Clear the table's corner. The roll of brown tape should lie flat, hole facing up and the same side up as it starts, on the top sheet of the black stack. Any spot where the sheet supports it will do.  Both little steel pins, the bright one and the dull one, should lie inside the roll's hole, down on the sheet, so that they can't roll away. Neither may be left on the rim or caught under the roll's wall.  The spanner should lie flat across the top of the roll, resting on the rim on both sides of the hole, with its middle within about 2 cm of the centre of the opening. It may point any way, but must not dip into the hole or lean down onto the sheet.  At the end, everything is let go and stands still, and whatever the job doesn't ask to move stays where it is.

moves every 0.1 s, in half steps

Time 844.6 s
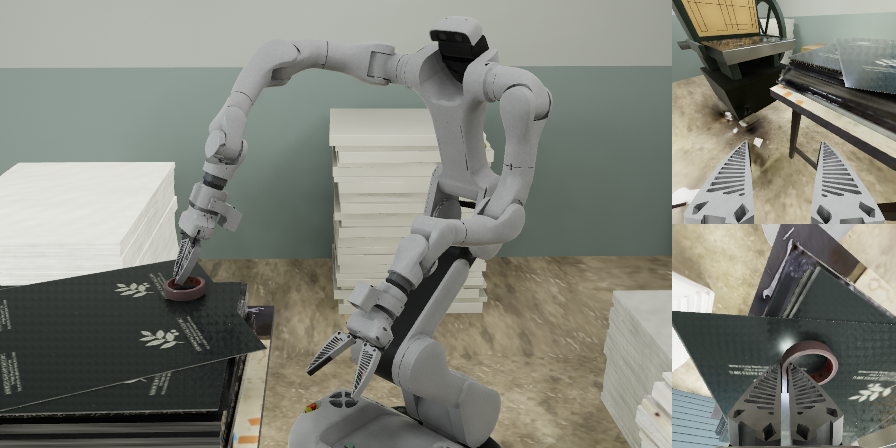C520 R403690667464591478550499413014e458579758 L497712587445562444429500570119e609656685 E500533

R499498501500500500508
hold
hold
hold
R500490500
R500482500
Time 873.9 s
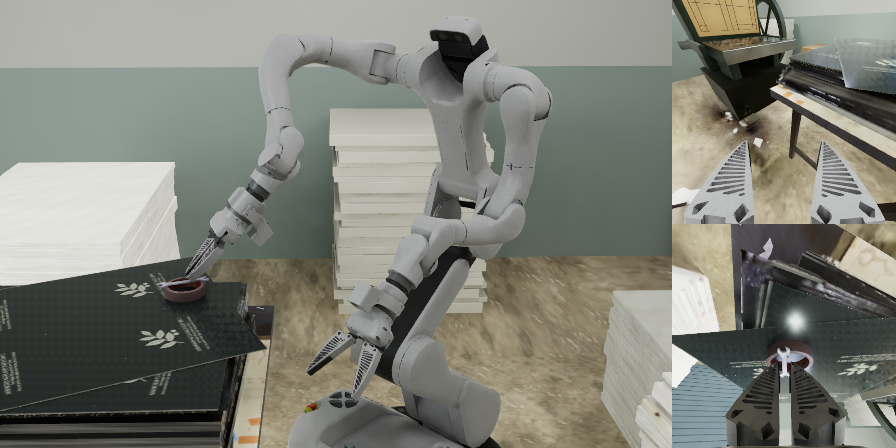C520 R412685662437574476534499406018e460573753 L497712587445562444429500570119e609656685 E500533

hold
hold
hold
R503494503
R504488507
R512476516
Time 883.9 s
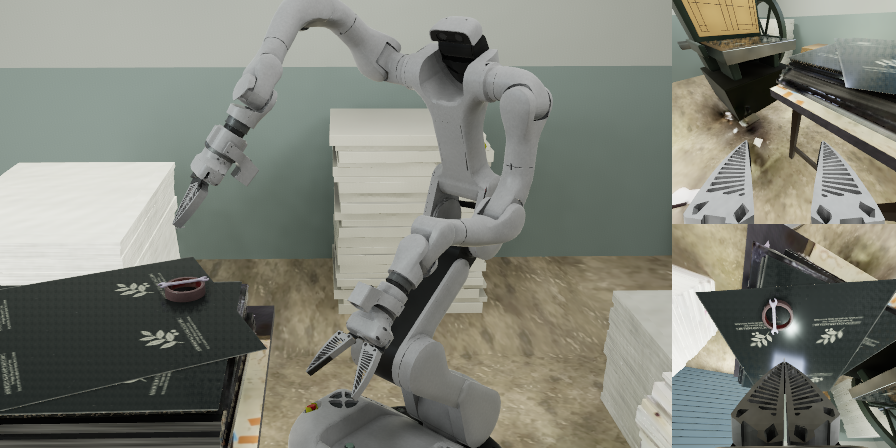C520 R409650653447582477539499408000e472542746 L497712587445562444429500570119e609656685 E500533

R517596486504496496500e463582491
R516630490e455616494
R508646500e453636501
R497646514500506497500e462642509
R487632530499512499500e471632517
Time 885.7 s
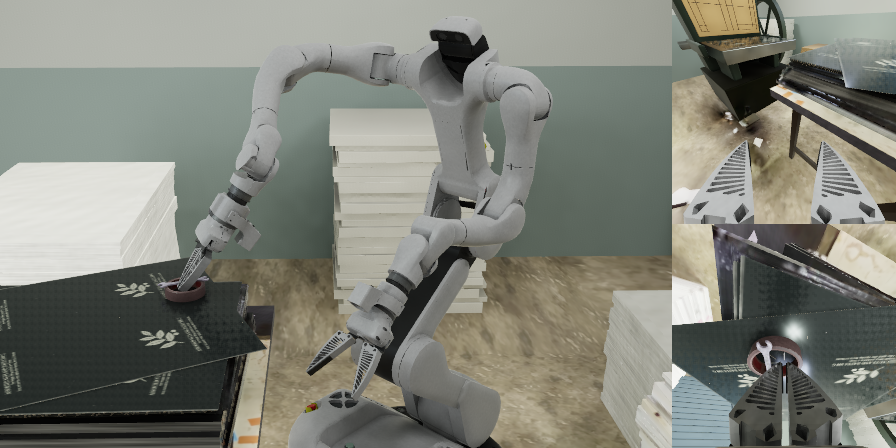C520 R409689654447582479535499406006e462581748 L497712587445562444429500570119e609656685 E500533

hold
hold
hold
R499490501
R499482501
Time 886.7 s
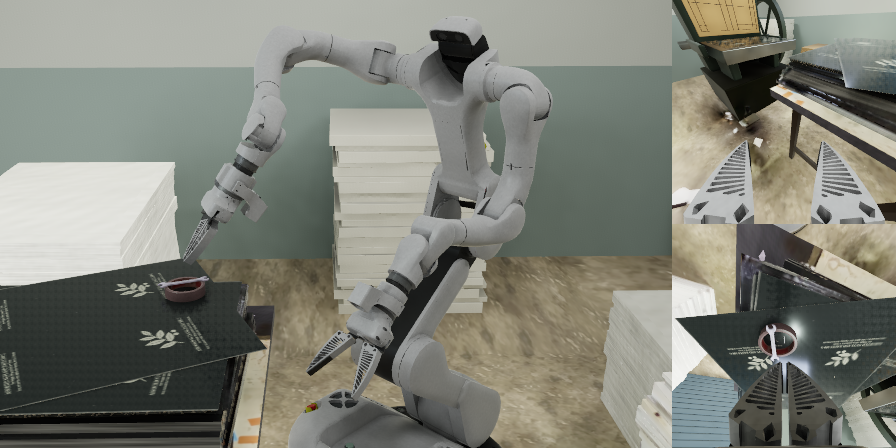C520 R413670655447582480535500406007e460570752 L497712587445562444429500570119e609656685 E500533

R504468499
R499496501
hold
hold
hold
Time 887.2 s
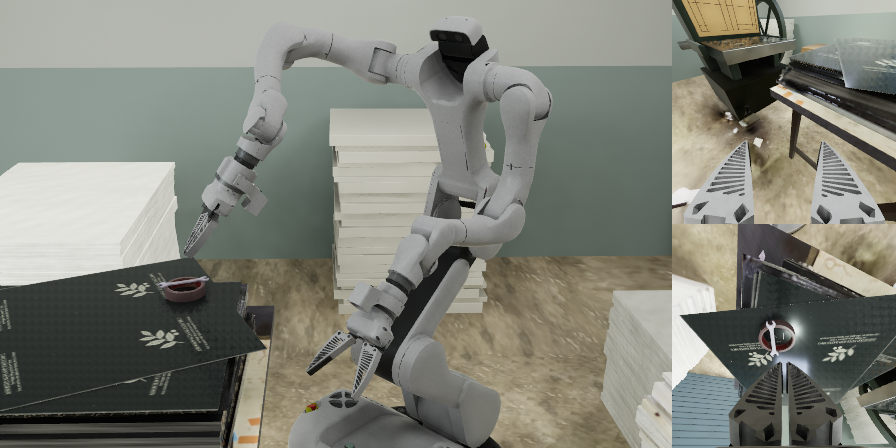C520 R413667655446582479535499406007e460568753 L497712587445562444429500570119e609656685 E500533

hold
hold
hold
hold
hold
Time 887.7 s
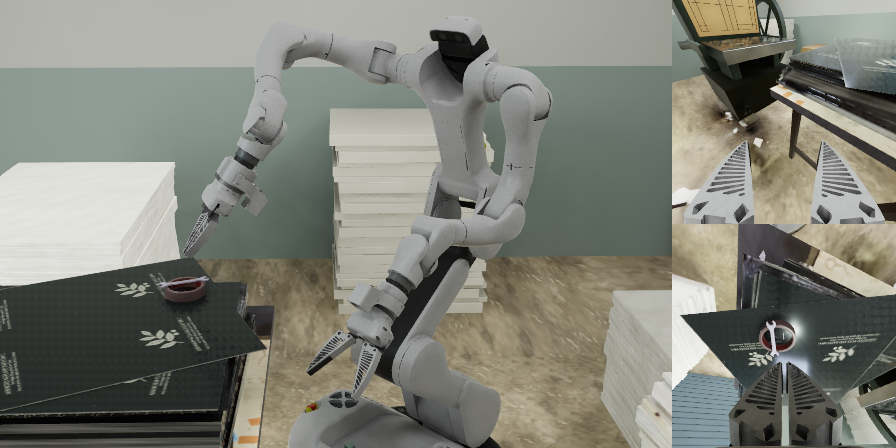C520 R413667655446582479535499406007e460568753 L497712587445562444429500570119e609656685 E500533

hold
hold
hold
hold
hold
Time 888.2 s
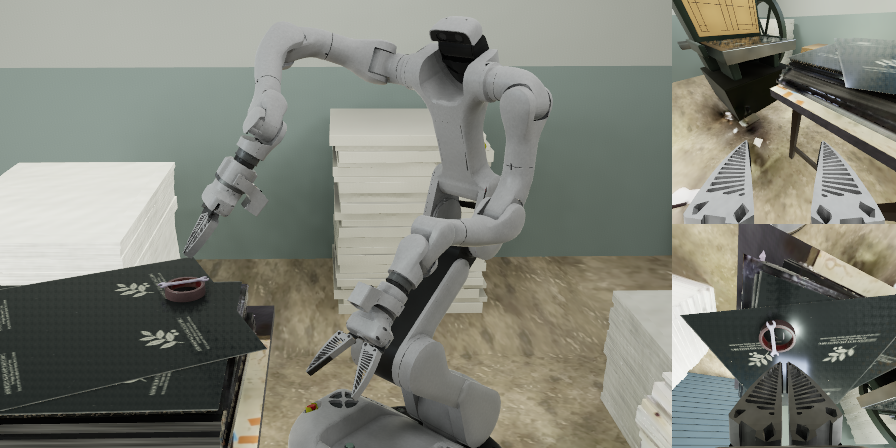C520 R413667655446582479535499406007e460568753 L497712587445562444429500570119e609656685 E500533

done
